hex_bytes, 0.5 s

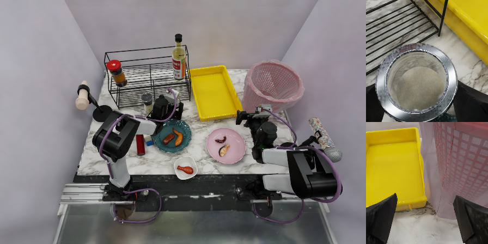R 324 724 473, -4 3 100, 100 1 4, 88. L -43 795 549, 41 36 83, 90 -1 -44, 83. Camera 852, 0 87 49, 100 0 0

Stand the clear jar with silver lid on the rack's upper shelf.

800800800800800800000C1C8066D57FB86E803854
